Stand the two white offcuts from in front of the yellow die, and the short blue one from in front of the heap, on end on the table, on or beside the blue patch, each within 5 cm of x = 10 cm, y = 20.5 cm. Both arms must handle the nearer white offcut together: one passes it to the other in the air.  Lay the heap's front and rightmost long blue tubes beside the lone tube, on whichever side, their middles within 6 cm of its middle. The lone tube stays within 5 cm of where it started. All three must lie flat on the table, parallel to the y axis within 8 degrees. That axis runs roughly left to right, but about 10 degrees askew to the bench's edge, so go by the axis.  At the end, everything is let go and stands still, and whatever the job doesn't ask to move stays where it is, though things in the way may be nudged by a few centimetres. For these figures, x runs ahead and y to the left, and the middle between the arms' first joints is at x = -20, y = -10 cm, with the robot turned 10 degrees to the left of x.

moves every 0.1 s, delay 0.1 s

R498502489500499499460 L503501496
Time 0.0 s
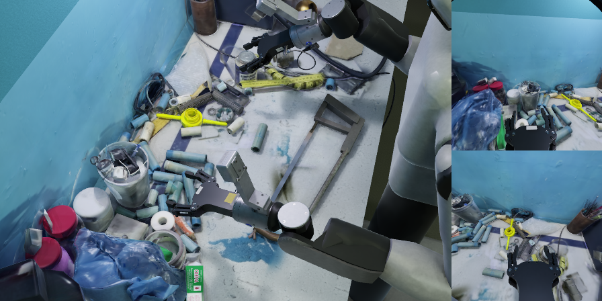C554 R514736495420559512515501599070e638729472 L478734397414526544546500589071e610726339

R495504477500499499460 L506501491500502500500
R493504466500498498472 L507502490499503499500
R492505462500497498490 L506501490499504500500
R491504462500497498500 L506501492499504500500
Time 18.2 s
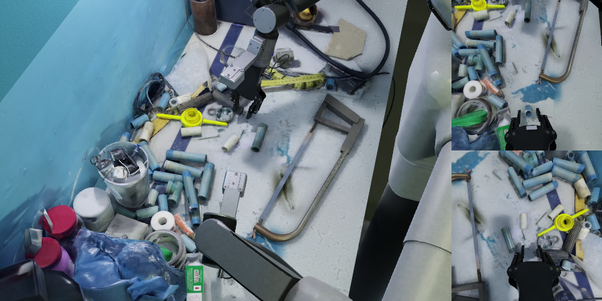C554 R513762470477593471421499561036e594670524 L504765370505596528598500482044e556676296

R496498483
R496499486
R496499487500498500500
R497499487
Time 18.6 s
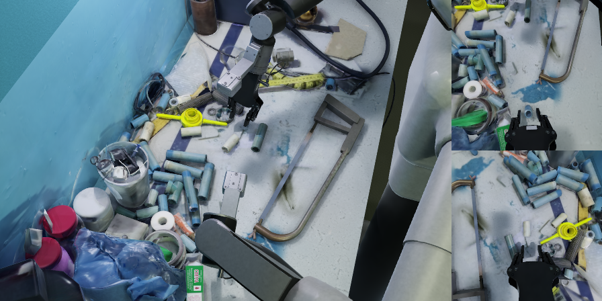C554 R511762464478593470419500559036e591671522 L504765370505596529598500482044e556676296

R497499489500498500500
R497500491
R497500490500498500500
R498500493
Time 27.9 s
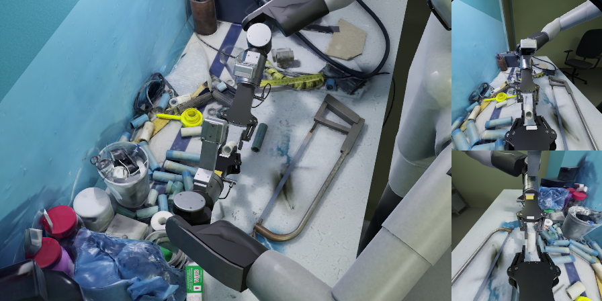C554 R507745433475546415404500528022e592684518 L505740427526541588596500472023e545694314

R493494527503510498495 L495498465495499501490
R489499525504514497500 L498502463490499503490
R486502524505517495500 L501506462487498503490
R485504521505518495500 L503507463484498504490
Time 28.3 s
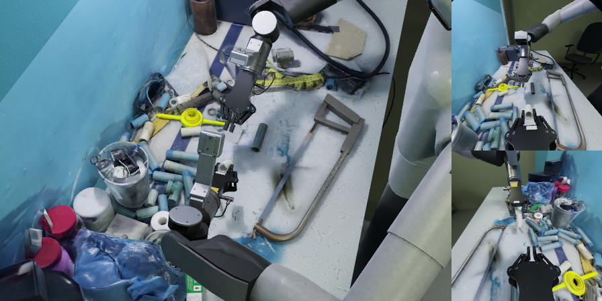C554 R504744442466550420409503541006e596681522 L503740415524548584596500473023e547689308

R483504520505518495500 L503509463481498505490
R484506518504518495500 L503509464481498505490
R483507517504518495500e504507499 L503510464481498505490
R484509517504517494500 L503512465481498505490
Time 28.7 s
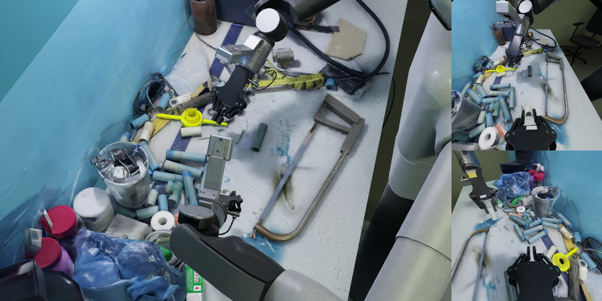C554 R496747452449560438426505567006e599681523 L504745398517572568597499477023e552679300

R484510515504517494500 L503512466482498505490
R483510513505517495500 L504513470482498505490
R484511511504517495500 L503514473481498505490
R485512509504517495500 L503514480484499504490
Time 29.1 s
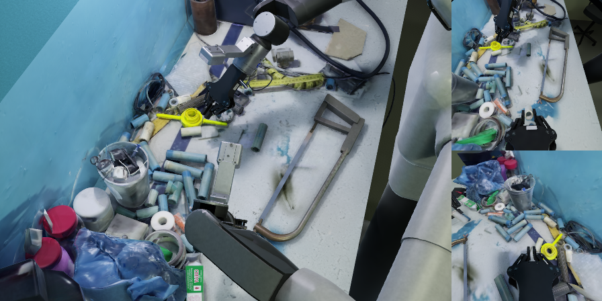C554 R489751459441567455443505582006e598683522 L505750386511587549598499480023e554674297

R486513507504517495500 L504514484487499503490
R492508502502510497500 L504509492493500501490
R494508500502510497500 L503509497496501500490
R493510504504513496500 L501511497496500501490
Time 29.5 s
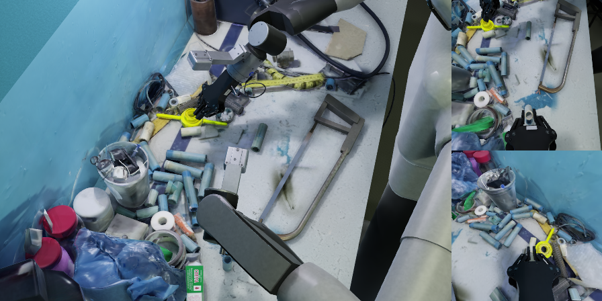C554 R484756463437573474465503594006e594688518 L505756379506595531598500482023e553674297

R495508498502510496500 L502510497497499500490
R496507496501508497500e494515487 L502508499
R496507499502508498500e495514488 L501509500
R498509496501507497500 L501509500
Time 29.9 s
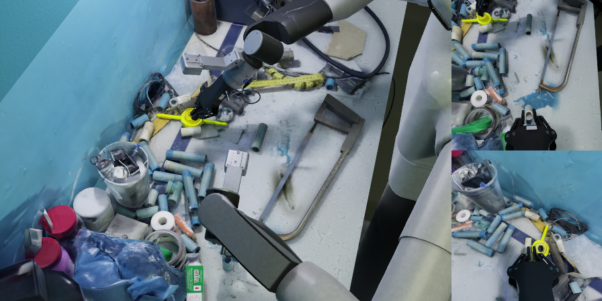C554 R481759465437577487480501598006e591692514 L505759378505596528598500482023e552675298

R499506497501504498500 L501507500
R497505498 L501507500
R497506499500501500500 L501508499
R498507499 L502508499
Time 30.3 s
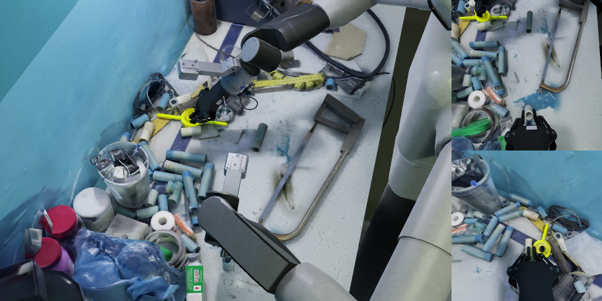C554 R481761464438578491485500599006e589694511 L505762378505596528598500482023e552676298

R499504498 L501505499
R500502498 L501502500
hold
hold
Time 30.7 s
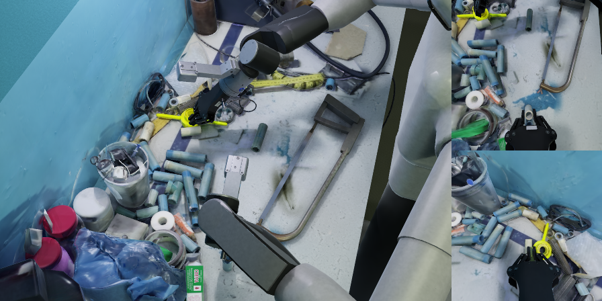C554 R480762464438578491486500599006e589695510 L505763378505596528598500482023e552677298

hold
L501501500500500500522
L501500500500500500522
L501500500500500500517
hold
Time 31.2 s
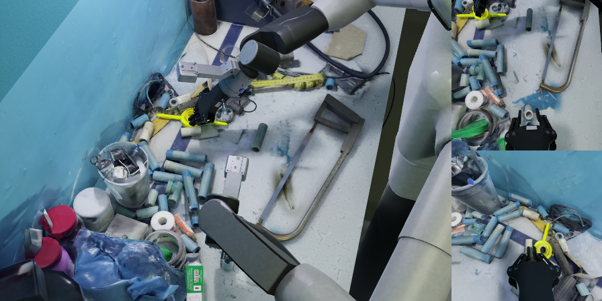C554 R480763464438578491486500599006e589695510 L505764378505596528598500482041e552677298

hold
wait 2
R498502501
R497505501
R496506501
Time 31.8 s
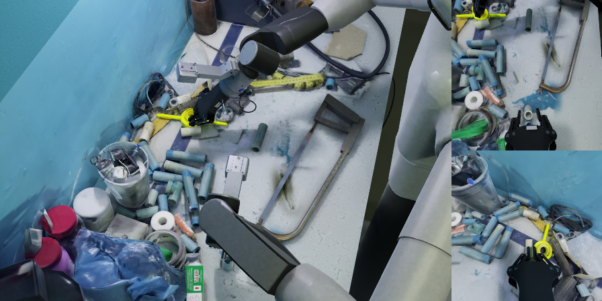C554 R480763463438578491486500599006e589695510 L506764378505596528598500482043e552677298

R497504500
R498504500
R499505500
R500506501
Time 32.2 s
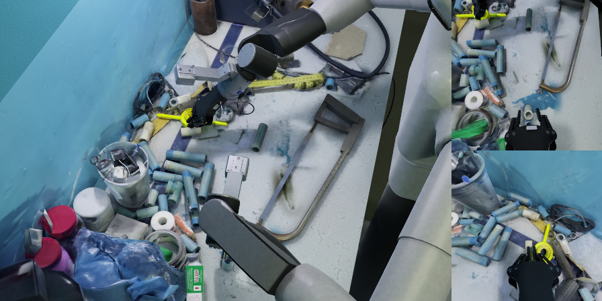C554 R479765464438578491486500599006e588696509 L506764378505596528598500482043e552677298

R500506500
R500506500
R501507501
R501507502
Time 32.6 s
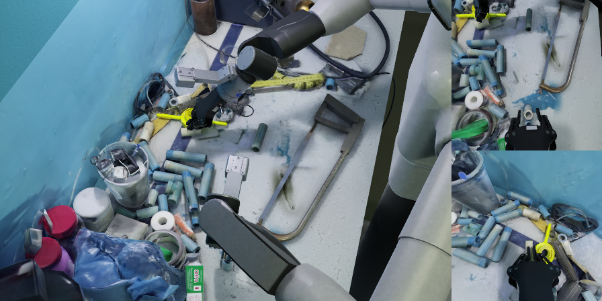C554 R478767463438578491486500599006e588696508 L506764378505596528598500482043e552677298

R500500500500500500500
R500500500
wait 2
R500502499
R501503498
R502503494
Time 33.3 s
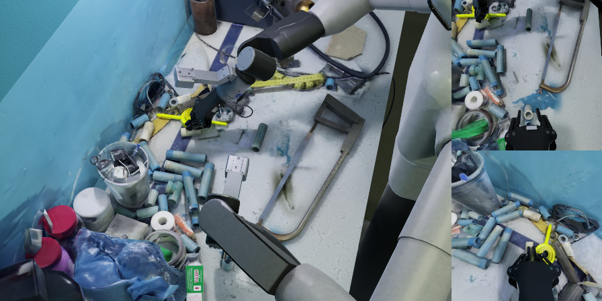C554 R478767463437577491485500599005e587696508 L506764378505596528598500482043e552677298

R503503491
R503503487
R503503487
R504503486
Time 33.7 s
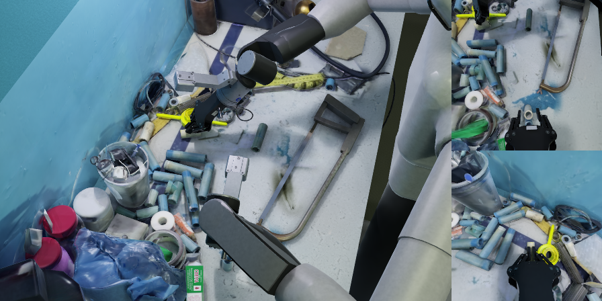C554 R478767460437577491486499599005e587697507 L506764378505596528598500482043e552677298

R505503486
R504500491
R503498494
R502492499
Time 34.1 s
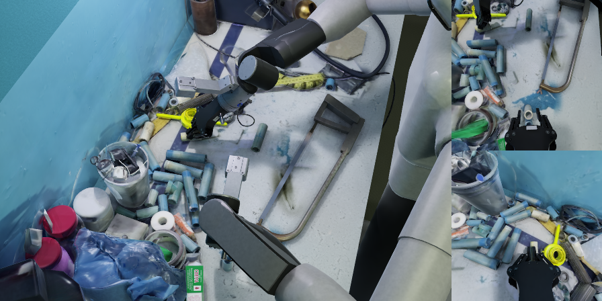C554 R479766456437578491485500599005e586698505 L506764378505596528598500482043e552677298

R500486499
R499489501
R497493503
R498498503
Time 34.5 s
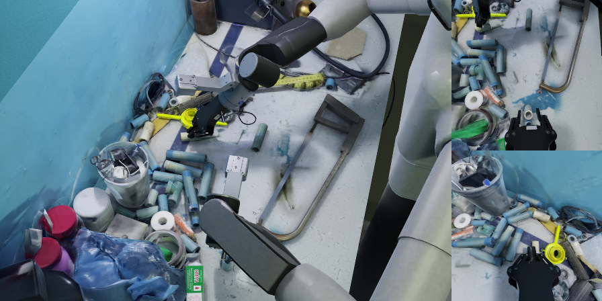C554 R479764454438578490485500599005e586698506 L506764378505596528598500482043e552677298

R498498503
R499498503
R499498502
R499498501
R499498501
hold
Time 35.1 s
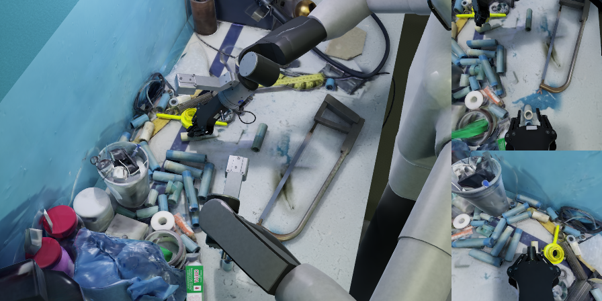C554 R479763455438578491485500599005e586698506 L506764378505596528598500482043e552677298

hold
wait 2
R500500502500500498500
R500500505501499496500
R498499507502499491500
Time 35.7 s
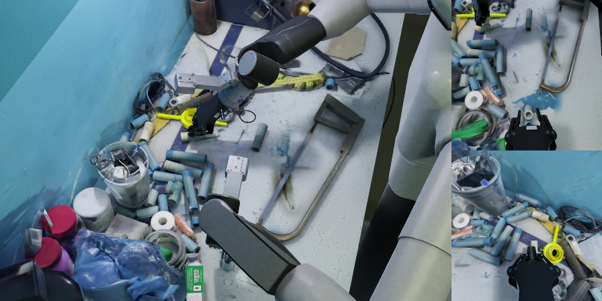C554 R480763456440579491485500599005e585697506 L506764378505596528598500482043e552677298

R498499505502498487500
R496496505502498486500
R496496506502499486500
R495496505502499490500
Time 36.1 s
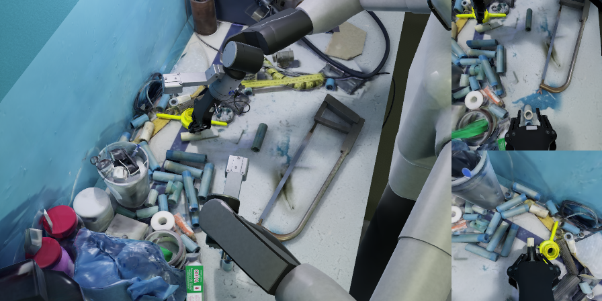C554 R480764459456590492483500599005e579693503 L506764378505596528598500482043e552677298

R495497504501499494500
R498499502
Re496493501
R500501498e498494502
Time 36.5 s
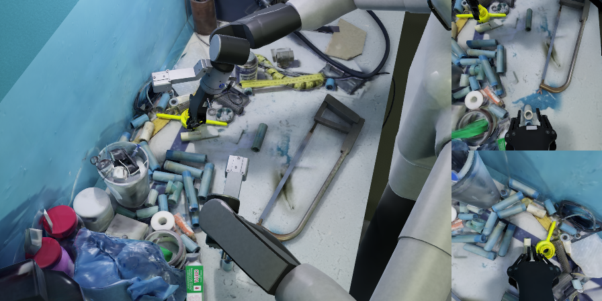C554 R479763461463593493482500598005e575690500 L506764378505596528598500482043e552677298

hold
hold
hold
hold
R507501500500500502525
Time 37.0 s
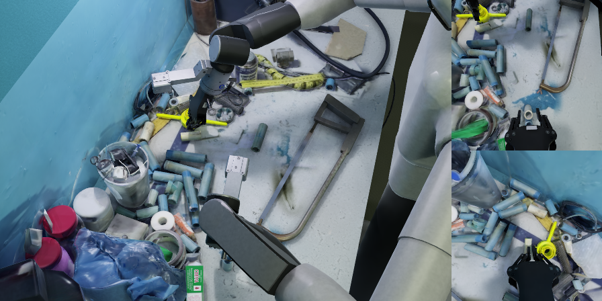C554 R479763460464593493482500598005e574689501 L506764378505596528598500482043e552677298

R513501499500501505525
R517502498498501508517
R515502497497500510500
R512503500499500508500
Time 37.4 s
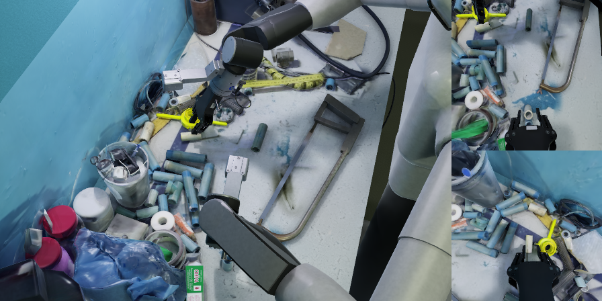C554 R482762460455589492483500599030e580691506 L506764378505596528598500482043e552677298

R511503499499501507500
R509503498498501508500
R510504499498500508500
R511504498499500506500
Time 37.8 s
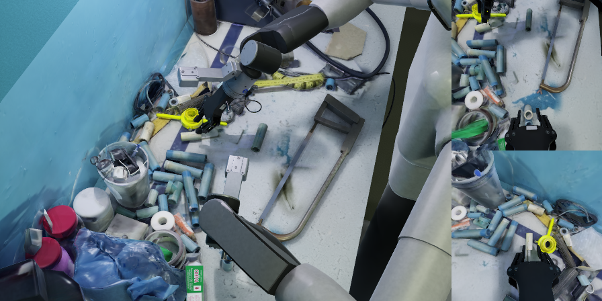C554 R485762460443582491484500599030e588694510 L506764378505596528598500482043e552677298

R512503498499500504500
R509503498
R505503500
R502501499
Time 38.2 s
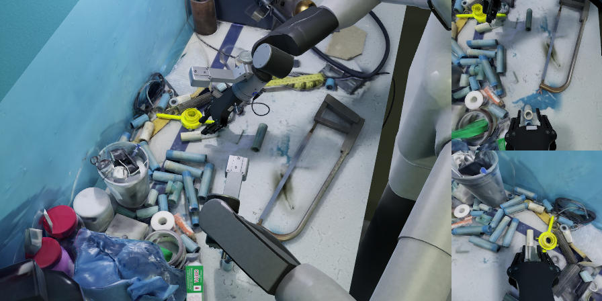C554 R488763460439579490484500599030e592695513 L506764378505596528598500482043e552677298

R501501499
R501501499
R501501499
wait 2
R500503499500501500500
R498506498500502500500
R497508497500503500500
R497507497
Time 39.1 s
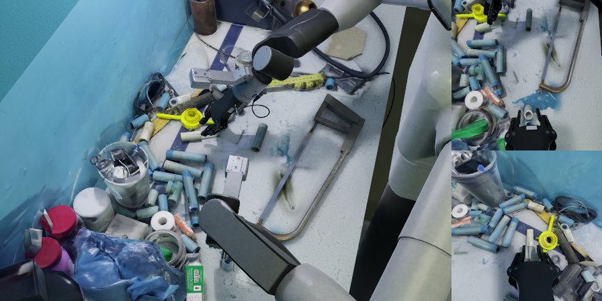C554 R488764460439579491486500599030e592696512 L506764378505596528598500482043e552677298

R498507498500502500500
R498505499
R498505498
R497506499
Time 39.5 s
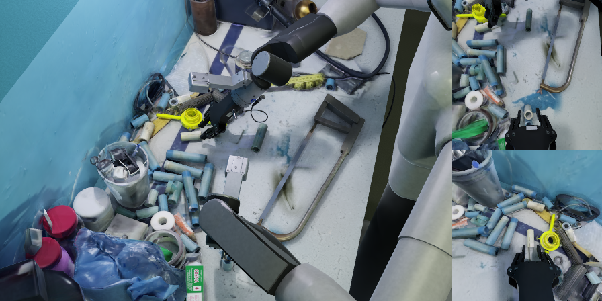C554 R487767459439579493489500599030e591697510 L506764378505596528598500482043e552677298

R497507498
R497508498
R497507498
R498506499
